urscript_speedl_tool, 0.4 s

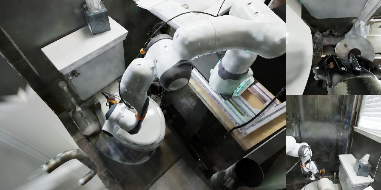R -44 934 641, 39 11 91, 9 -99 8, 42. Camera 1161, 0 85 53, 100 0 0

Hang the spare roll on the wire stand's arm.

speedl(in_tool([-0.001, 0.000, 0.000, 0.00, 0.00, 0.00]), a=5)
rq_move(241)
